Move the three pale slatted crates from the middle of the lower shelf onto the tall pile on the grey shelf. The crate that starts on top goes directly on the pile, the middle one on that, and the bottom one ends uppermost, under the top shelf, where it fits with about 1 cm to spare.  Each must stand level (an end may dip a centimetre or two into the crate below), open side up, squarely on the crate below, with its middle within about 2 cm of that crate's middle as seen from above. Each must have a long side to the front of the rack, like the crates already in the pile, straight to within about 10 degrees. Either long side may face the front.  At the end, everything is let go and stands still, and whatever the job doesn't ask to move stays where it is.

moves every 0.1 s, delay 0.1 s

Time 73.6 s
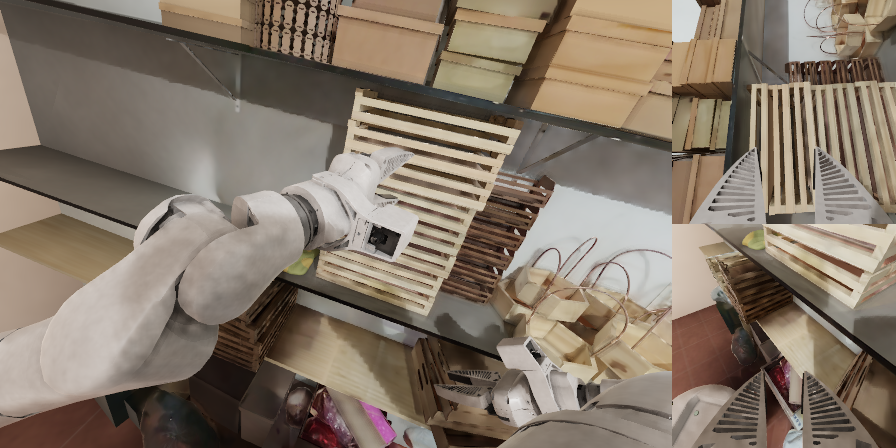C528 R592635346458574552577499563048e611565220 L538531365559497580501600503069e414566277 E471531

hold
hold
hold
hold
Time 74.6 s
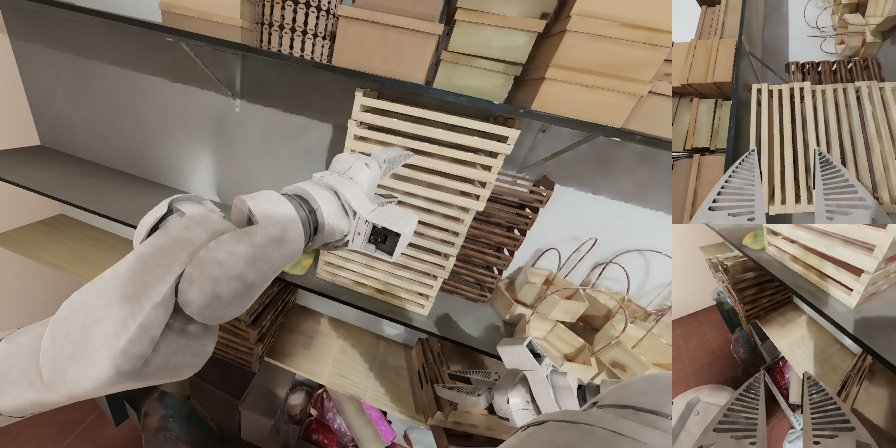C528 R592635346458574552577499563048e611565220 L538531365559497580501600503069e414566277 E471531

done
